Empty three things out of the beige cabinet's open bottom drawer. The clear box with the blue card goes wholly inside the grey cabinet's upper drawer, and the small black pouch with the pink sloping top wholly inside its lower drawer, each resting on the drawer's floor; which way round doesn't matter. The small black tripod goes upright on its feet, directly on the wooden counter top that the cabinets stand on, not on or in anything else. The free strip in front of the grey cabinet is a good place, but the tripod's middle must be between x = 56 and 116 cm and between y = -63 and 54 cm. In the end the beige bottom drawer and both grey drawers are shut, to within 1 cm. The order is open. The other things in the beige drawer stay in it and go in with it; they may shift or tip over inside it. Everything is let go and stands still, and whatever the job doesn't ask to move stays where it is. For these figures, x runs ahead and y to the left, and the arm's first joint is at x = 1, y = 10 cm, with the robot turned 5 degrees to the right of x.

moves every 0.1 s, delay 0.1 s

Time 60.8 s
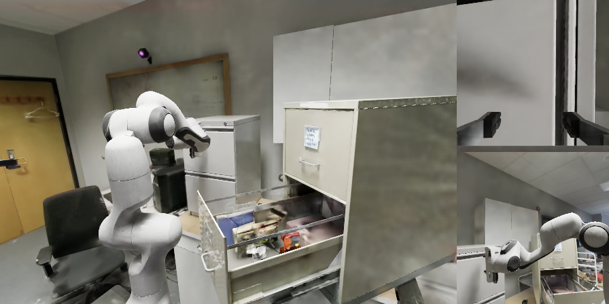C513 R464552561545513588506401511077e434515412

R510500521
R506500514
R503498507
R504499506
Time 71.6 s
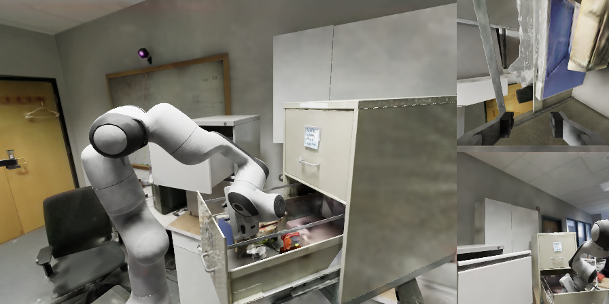C513 R492613446439542567515589457045e435514387

R496520512
R494518515
R494516516
R496511514
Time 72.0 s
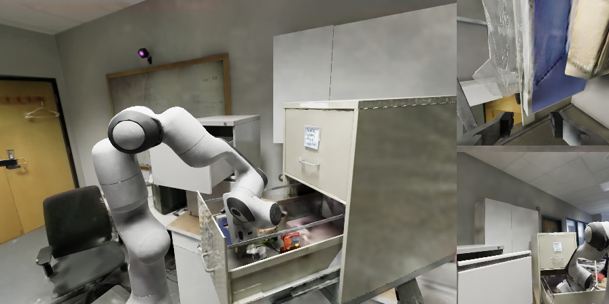C513 R490621452439542567515589457045e441514392

R496511511
R498511506
R499511502
R501508497499500499500
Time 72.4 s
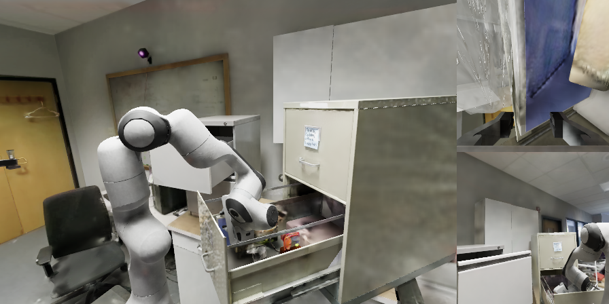C513 R489625456439542567515589457045e443515395

R502506495498500499500
R505506488494500497500
R506506483491501496500
R507505480490501496500
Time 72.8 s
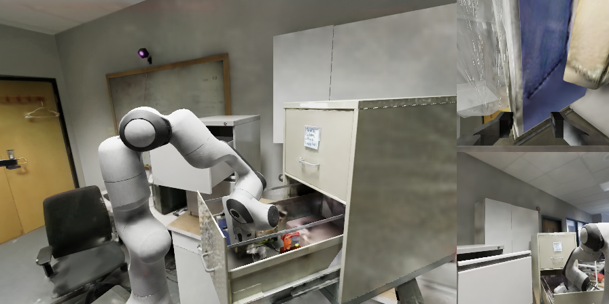C513 R490625453439545565517588455046e443515395

R506506480491501496500
R506507480491500497500
R506508480491500496500
R506509480491500496500
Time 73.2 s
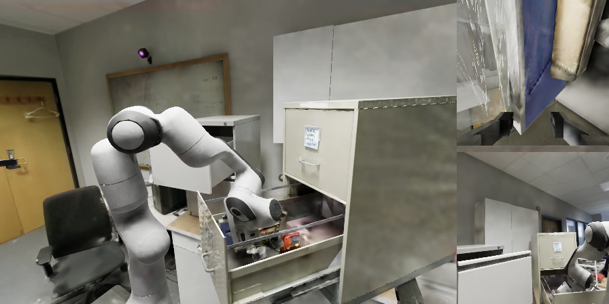C513 R493625446442555560520581445046e440514391

R506509480491500497500
R503502488494500498500
R500495496
R495491509
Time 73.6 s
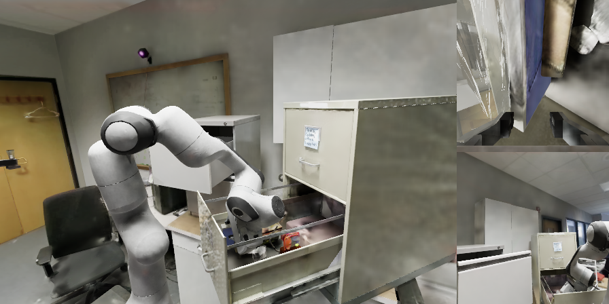C513 R495626440443562555523575438044e438514389

R493490514
R494494514
R496501509497501499500
R497505506494501498500
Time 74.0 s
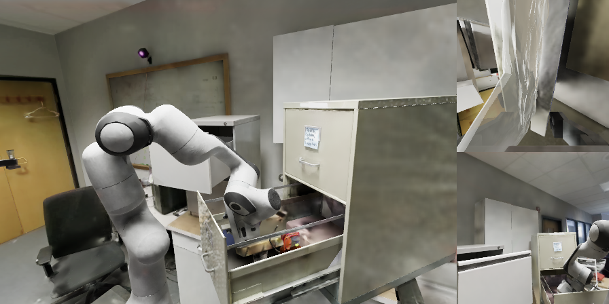C513 R493623444443562554523575438044e435514388

R497507504492501496500
R498507502491501495500
R500507497491502494500
R500506495491502493500
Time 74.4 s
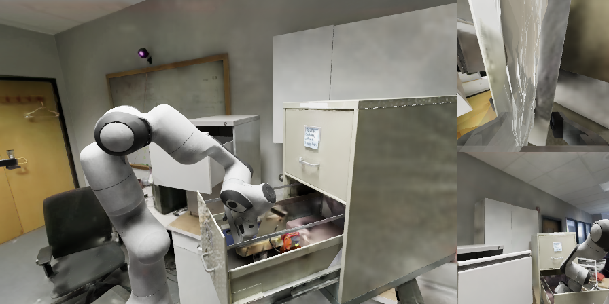C513 R493626446448571547526566429044e433514387

R501504495492502494500
R500504494492503494500
R501505494492503493500
R500503496495502495500
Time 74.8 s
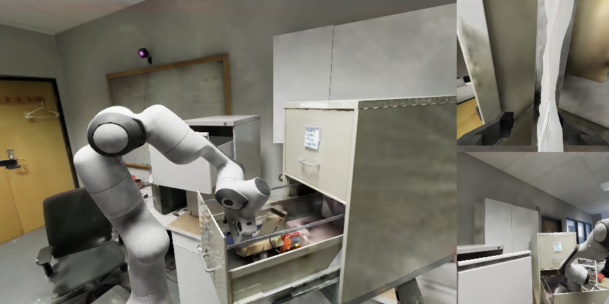C513 R494628444456580540528555421044e429514386

R499500498498500498460
R500500499499500500460
R500500499500500500473
R500499500500500500480
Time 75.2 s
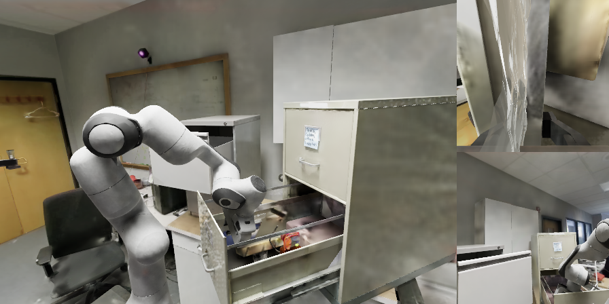C513 R494629443459583538529551419021e427514385

R500499501500500500480
R500499501500500500480
hold
hold
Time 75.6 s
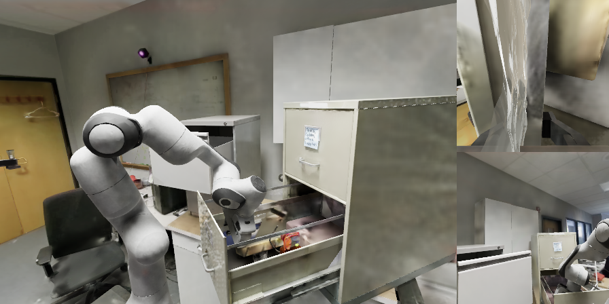C513 R494629443459583538529551419021e426514385

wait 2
R501489497496500498490
R502479493492500497490
R503471489489500496490
R504473486489500496490
R504474488488500496490
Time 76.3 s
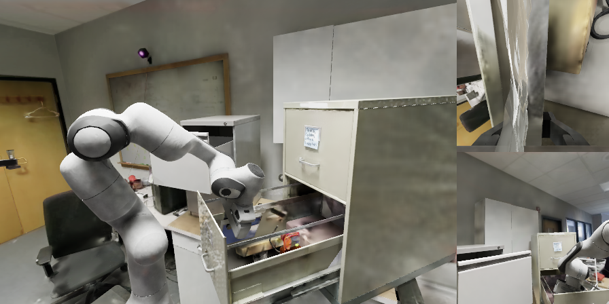C513 R494620441462588529531541415020e419516382

R503471490488500496490
R500460495487500495490
R498453499485501494490
R496447503484501494490
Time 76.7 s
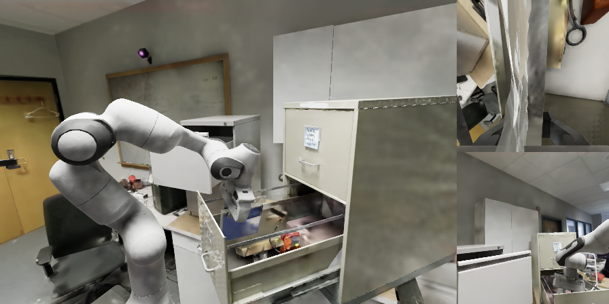C513 R495606439468594513534524409020e412517380

R496448503485501494490
R499448501488501495490
R499447501490500496490
R501446501495500497490
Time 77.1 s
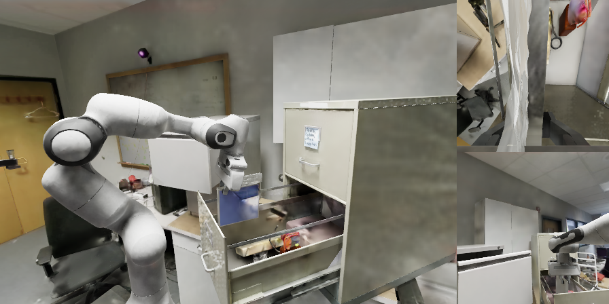C513 R492583441475597495535504406020e406519379

R502447501498501497490
R503448501500501497490
R501447501500501497490
R502455502
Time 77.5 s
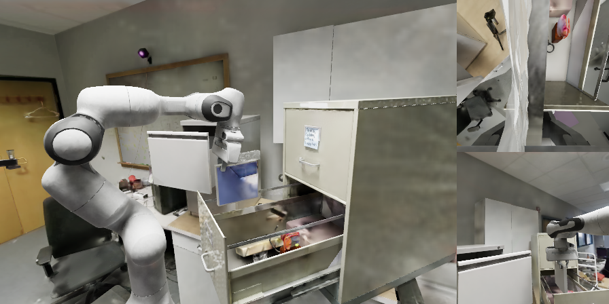C513 R491561442479597493535501406020e406519380

R503463501
R505484500
R505496499
R503503498
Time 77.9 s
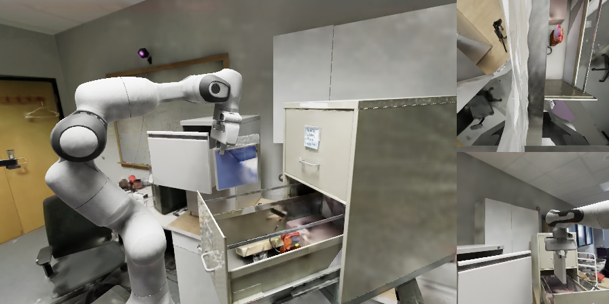C513 R491548443479598493535501406020e408518381

R504502498
R504500498
R503501498
hold
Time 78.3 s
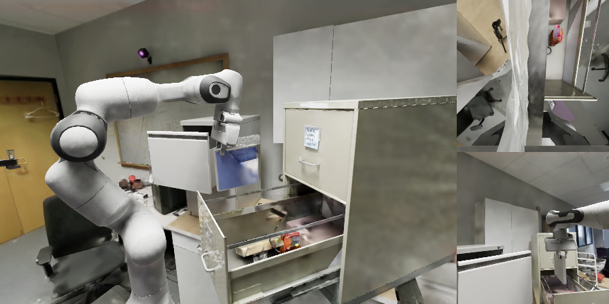C513 R492548443480598493535501406020e408518381

hold
hold
hold
R501487509501495498490
R502474519502490497490
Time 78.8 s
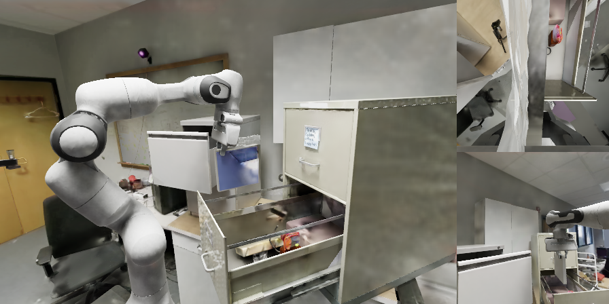C513 R492548443480598493536501407020e409518382

R503459530502486496490
R504455532502483497490
R506454534503482497490
R504454534503483497490
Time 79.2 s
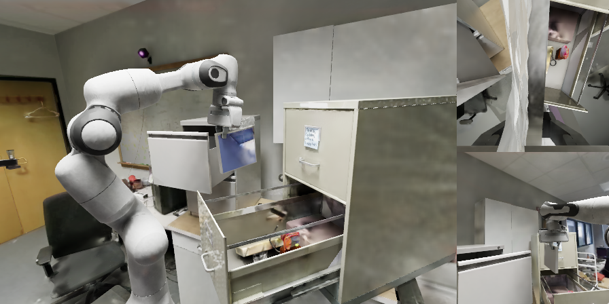C513 R493532455488599494556502417020e416515386

R500459540503483497490
R497464545502482497490
R494476541502485497490
R494485534501489498490
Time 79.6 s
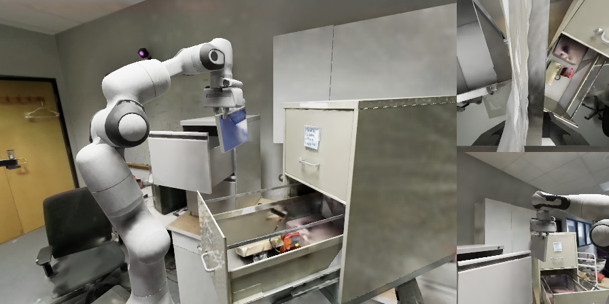C513 R493517472494600497575502434020e427514396

R493489530501491498490
R495492522501494498490
R493494523501494499490
R490494525501493499490
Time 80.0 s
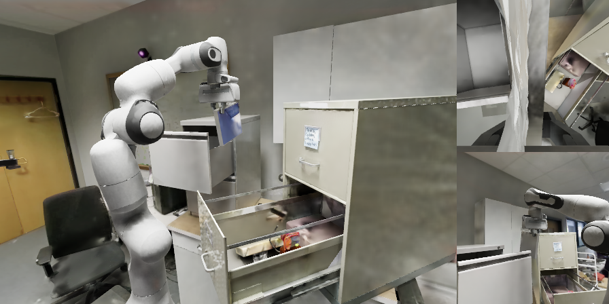C513 R490513484497600498583501444020e433514403

R486492535502491498490
R491495524501494499490
R487497517500497499490
R479497517500498499490
